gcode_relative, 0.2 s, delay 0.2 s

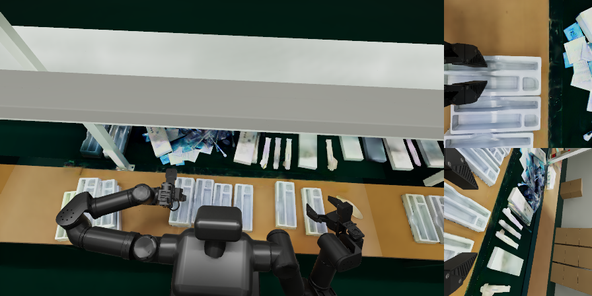R 266 -449 254, 76 31 -58, 36 -93 -2, 108. L 275 206 132, 17 0 -98, -1 -100 0, 26. Camera -95 -16 1345, 49 1 -87, 5 -100 1

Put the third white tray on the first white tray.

T2 G91 G1 X4.0 Y-14.6 Z-5.6 A-0.4 B1.0 C0.0 S26.1
